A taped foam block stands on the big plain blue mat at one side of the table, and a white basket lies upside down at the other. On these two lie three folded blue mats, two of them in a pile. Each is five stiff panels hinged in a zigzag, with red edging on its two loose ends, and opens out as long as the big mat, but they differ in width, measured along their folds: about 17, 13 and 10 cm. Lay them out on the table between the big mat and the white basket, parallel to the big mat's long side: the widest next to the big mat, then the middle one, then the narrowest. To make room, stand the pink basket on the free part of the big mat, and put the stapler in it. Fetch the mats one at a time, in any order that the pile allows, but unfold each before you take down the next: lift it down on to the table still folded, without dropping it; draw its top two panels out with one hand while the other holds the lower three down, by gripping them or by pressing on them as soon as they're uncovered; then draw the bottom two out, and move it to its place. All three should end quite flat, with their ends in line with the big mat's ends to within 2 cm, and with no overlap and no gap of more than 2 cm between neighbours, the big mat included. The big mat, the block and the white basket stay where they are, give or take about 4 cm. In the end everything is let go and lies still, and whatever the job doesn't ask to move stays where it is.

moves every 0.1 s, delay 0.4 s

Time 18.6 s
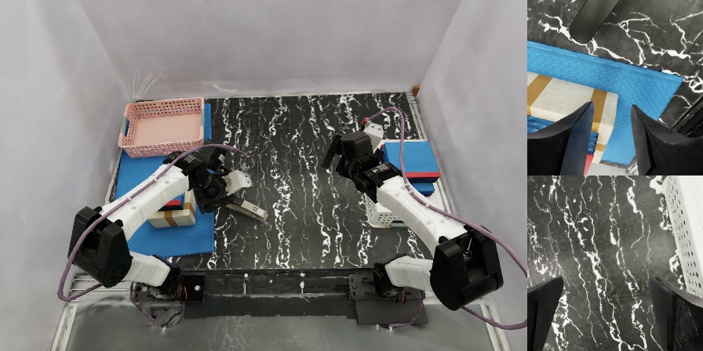C559 R548704382504563578593526475090 L449715355516597516531510406036

L504518481496506503500
L502519480495505503500
L502518480495505503500
L500516482495504503500
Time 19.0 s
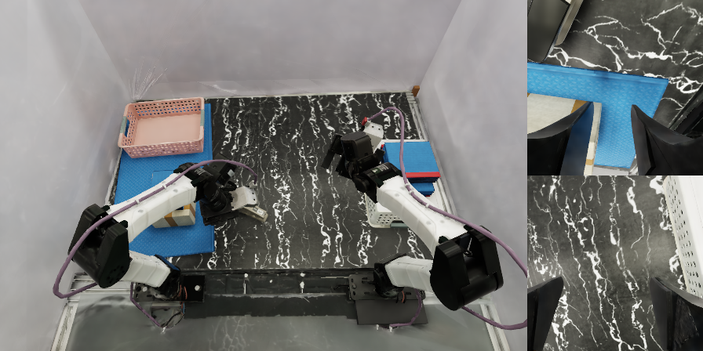C559 R548704382504563578593526475090 L452722347514599510521507403036

L500514484495503503500
L500514485495503503500
L500514485495503503500
L499514484495503503500
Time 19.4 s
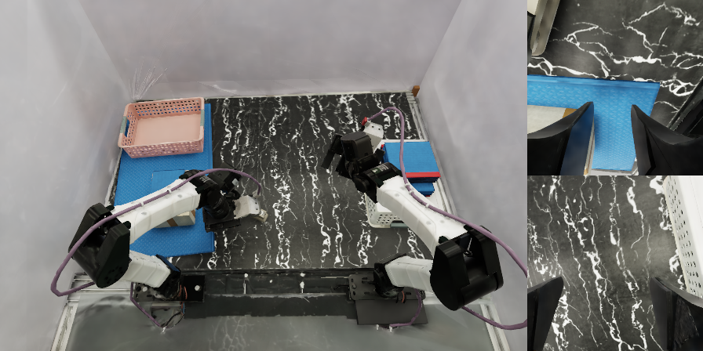C559 R548704382504563578593526475090 L453725343513599507516505401036

L499514483494503503500
L499511486495502503500
L499509488495501502500
L498508489496500502500
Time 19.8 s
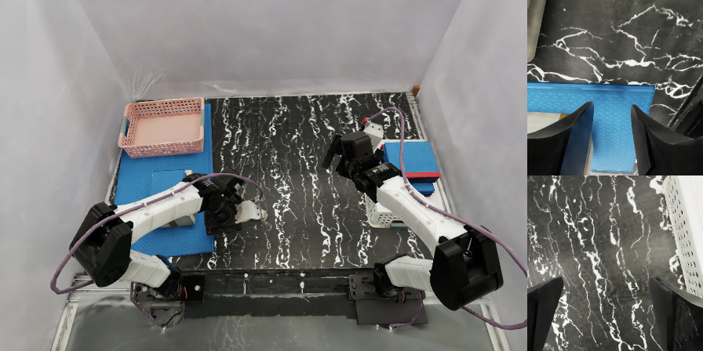C559 R548704382504563578593526475090 L453728342512599505513504401036

L498507490496500502500
L497507490496500502500
L498507490496500502500
L498506490496500502500
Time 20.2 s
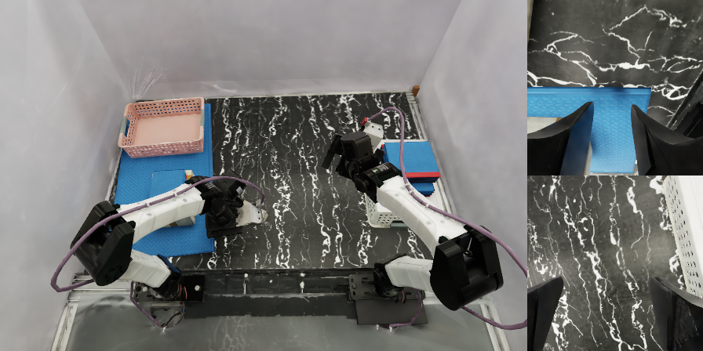C559 R548704382504563578593526475090 L454729341512599504511503401036

L498504493497500501500
L499502496
L499500498
hold
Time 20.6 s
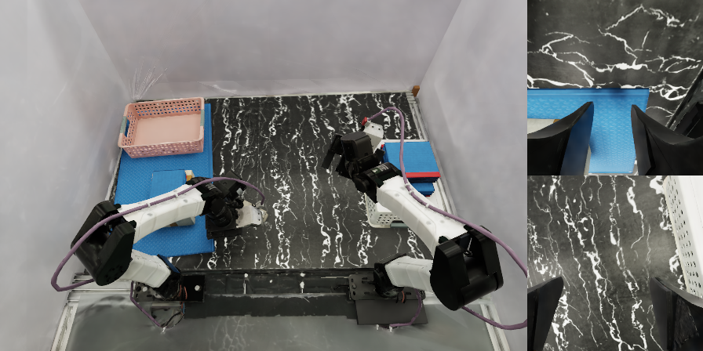C559 R548704382504563578593526475090 L454730339510599502510501401036

hold
hold
L499507500
L499512500
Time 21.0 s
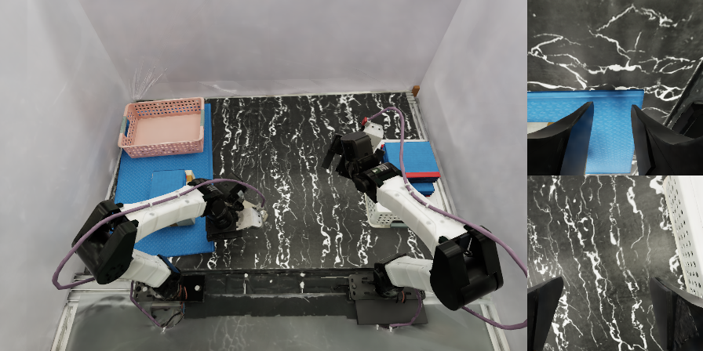C559 R548704382504563578593526475090 L454731338510599501511500401036

L500517500
L502516502
L504513505
L505511506502499498500
L505508505
L505508504
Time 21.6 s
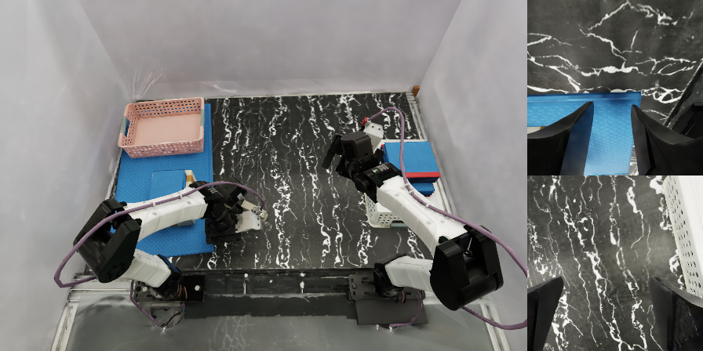C559 R548704382504563578593526475090 L452735337508600499511498401036

L504509504
L503509504
L503507503
L503503504
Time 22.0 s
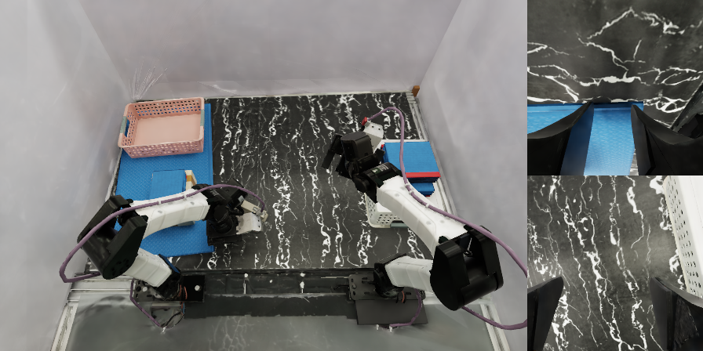C559 R548704382504563578593526475090 L453737337509600499512498401036

L504501504
L503501503
L503501503
L502501502
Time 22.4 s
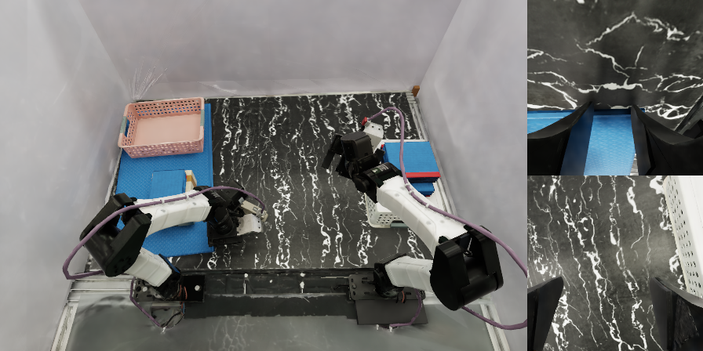C559 R548704382504563578593526475090 L453739337509600499512498401036

L501501501
hold
L495500499500502500500
L490500497
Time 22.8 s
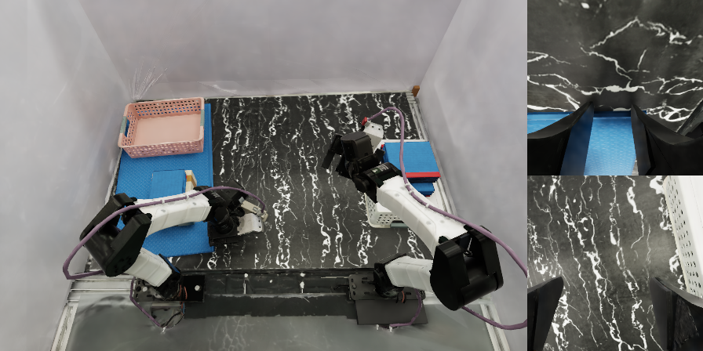C559 R548704382504563578593526475090 L453739338510599500512499401036

L490500498
L487499496500503500500
L484500496500503501500
L482500496500504502500
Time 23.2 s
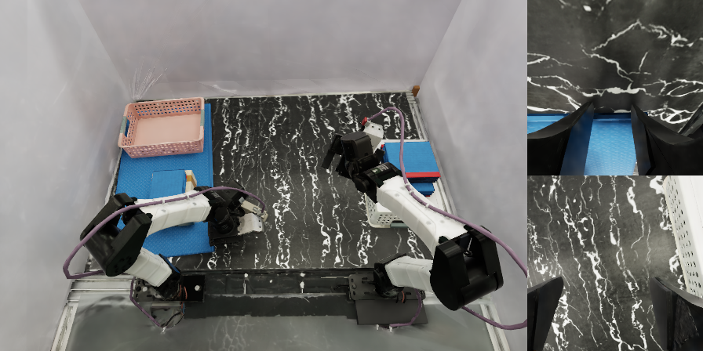C559 R548704382504563578593526475090 L453740338510599501511499401036

L481500496500504503500
L481500495499504503500
L480500494499504504500
L479500494499503504500
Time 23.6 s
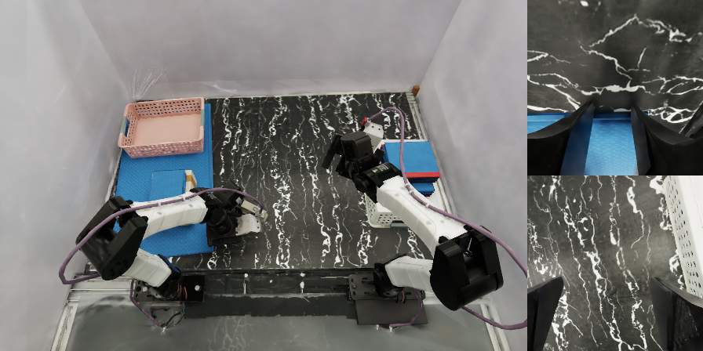C559 R548704382504563578593526475090 L452740338513599502510500400036

L480500494499503506500
L480500494499502506500
L481500494499502507500
L481500494499501507500
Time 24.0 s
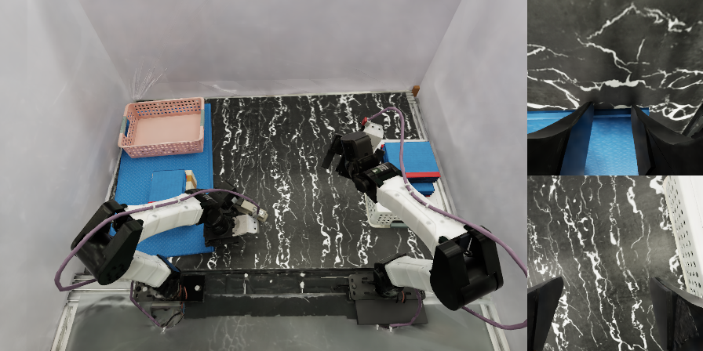C559 R548704382504563578593526475090 L451740337516599502507500400036

L481501494499501507500
L481501494499501507500
L482501494498501507500
L484501495498500507500
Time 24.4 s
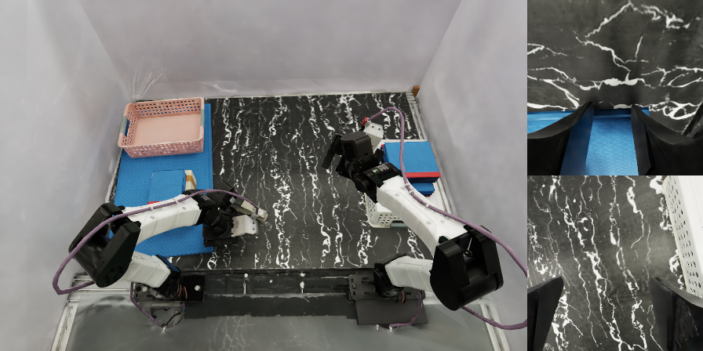C559 R548704382504563578593526475090 L451739337517598502506501400036

L487501495498500506500
L492500497499500504500
L497500498
hold
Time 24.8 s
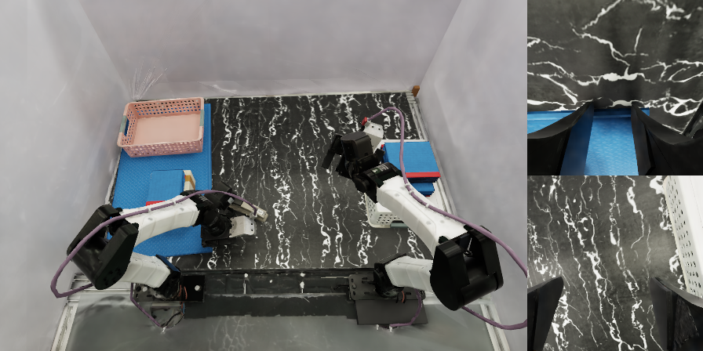C559 R548704382504563578593526475090 L449740337515599501506501400036

L503500500
L504500501
L505500501
L505499501
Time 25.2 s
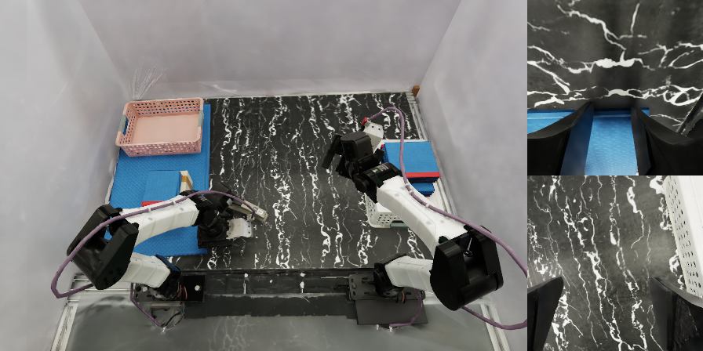C559 R548704382504563578593526475090 L446740336510600501505500400036

L505499501
L504499502
L504499502
L504499502
L504499502
L504499502
L504499502
L504499502
L504499502
L509482505
L515464508
L521456514499504493532
L523457518499508487532
L522464515497512483524
L520466515496515481500
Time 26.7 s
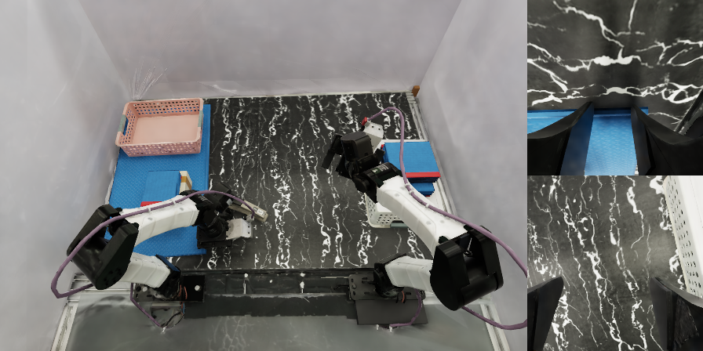C559 R548704382504563578593526475090 L446737336509600499506499400036

L525465517497518479500
L528465519498519477500
L529471519497520477500
L529475518497520477500
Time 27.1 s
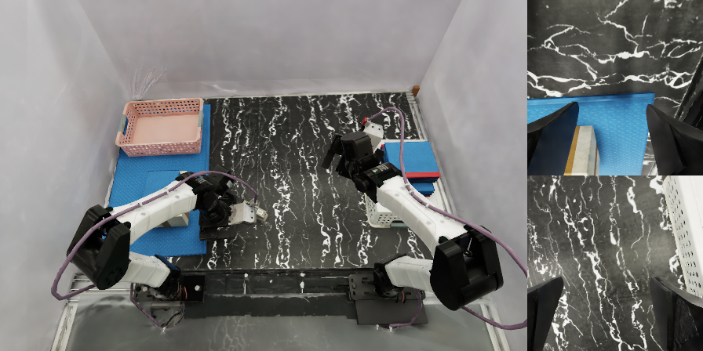C559 R548704382504563578593526475090 L452725342521598497501497400068

L530480519497521476500
L531483520497521476500
L531490521497520475500
L530496520498518477500
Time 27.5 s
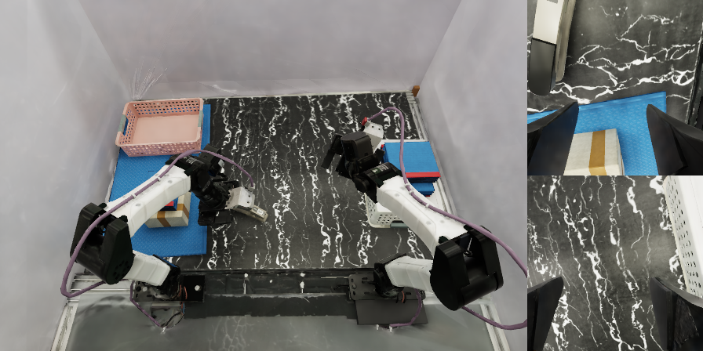C559 R548704382504563578593526475090 L457716349538592491487495401068

L525498515499515480500
L522500511500513483500
L520500509501511485500
L517501509500509486500
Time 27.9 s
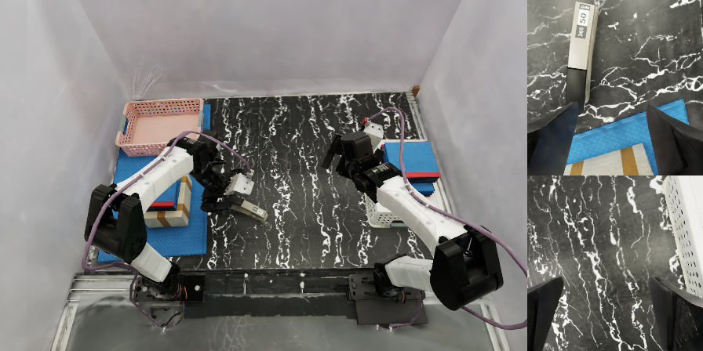C559 R548704382504563578593526475090 L464714356552583479471494404068

L515502508500507488500
L514501509500506489500
L513500508501505490500
L514499508501505490500
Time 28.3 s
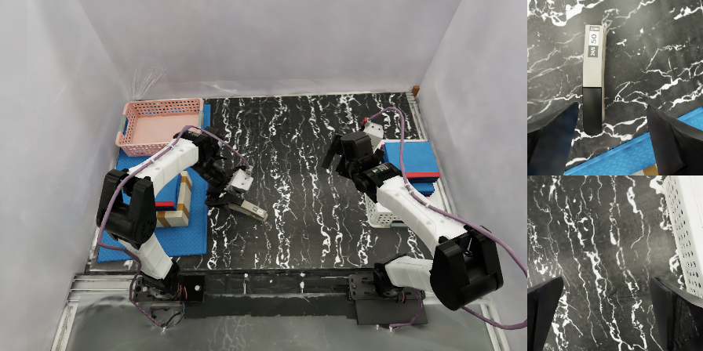C559 R548704382504563578593526475090 L467717358558576472461496408068

L512499508501504491500
L511498507501503492500
L509496505501502493500
L508495504501502494500
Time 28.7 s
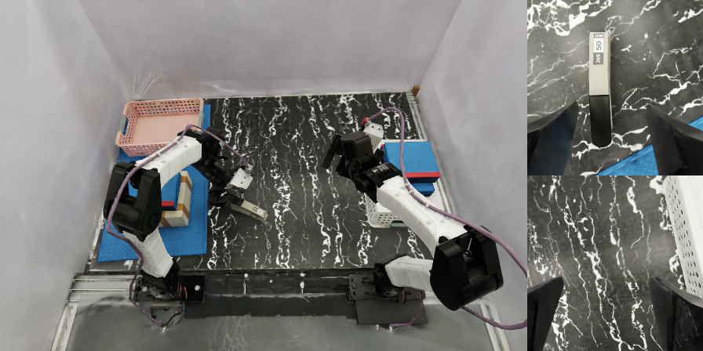C559 R548704382504563578593526475090 L469719360561573468457497410068

L508495504501501495500
L507495503501501495500
L507495503501501495500
L506496503501501496500
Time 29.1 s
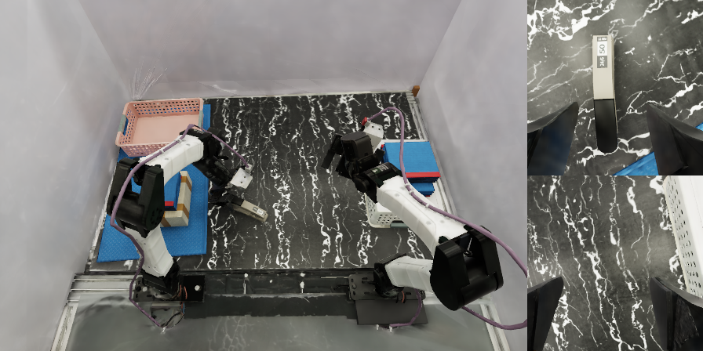C559 R548704382504563578593526475090 L470720361562571467456498410068

L505497502500501497500
L502499501
hold
hold
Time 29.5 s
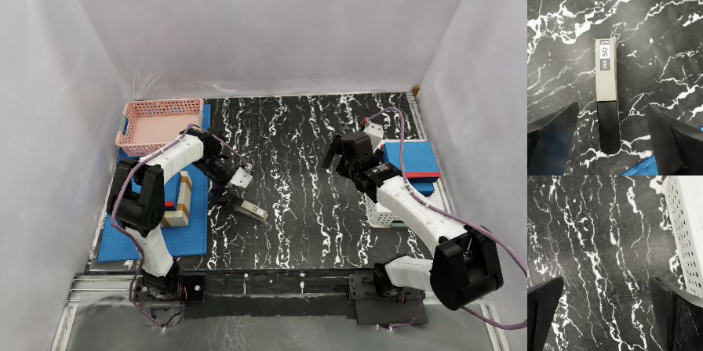C559 R548704382504563578593526475090 L471719361564569467455500411068

hold
hold
L499513500
L499523500
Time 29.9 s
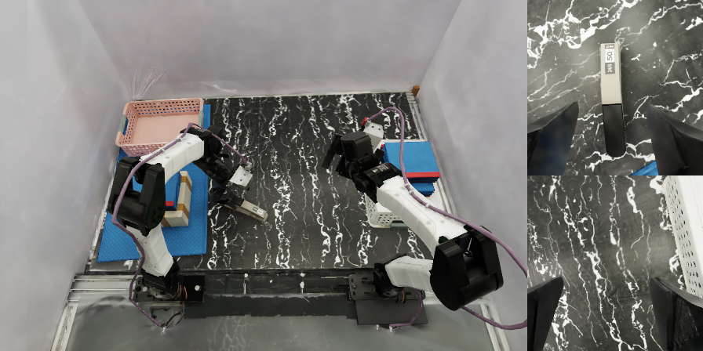C559 R548704382504563578593526475090 L472718362565568467454501411068

L500527501
L499530500
L500526502
L500523502
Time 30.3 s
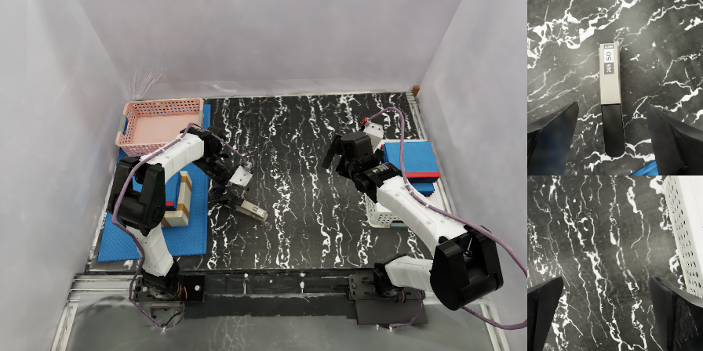C559 R548704382504563578593526475090 L472719362565568467454500411068

L500520502
L500518502
L500516501
L500513500
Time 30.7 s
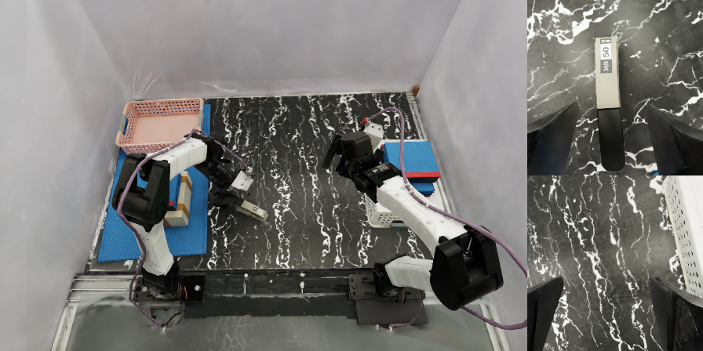C559 R548704382504563578593526475090 L472726361565568466454499411068

L499513499501500500484
L499514499501500500484
L499515498501500500488
L499513498500500500460
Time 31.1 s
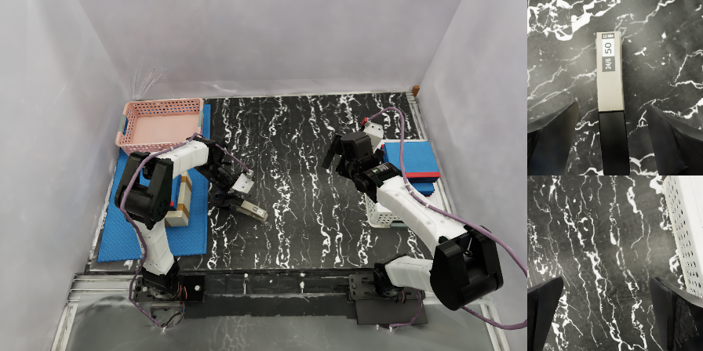C559 R548704382504563578593526475090 L472730362565568466454500411068

L499509499501500500460
L500507499501500500470
L499506499501500500488
L499506499501500500488
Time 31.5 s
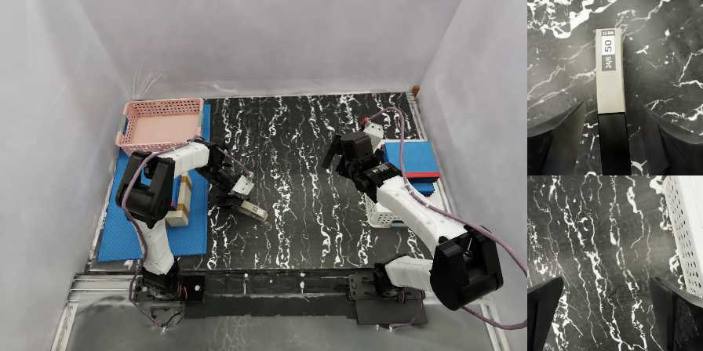C559 R548704382504563578593526475090 L472732362565568466454500411043

L499506499501500500488
L499505499
L499504499
L498504499
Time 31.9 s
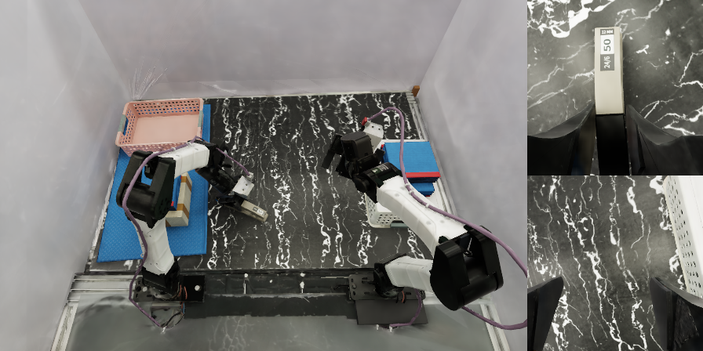C559 R548704382504563578593526475090 L472732362566568467455500411025

L498504499
L498504499
L498504499
L498504499
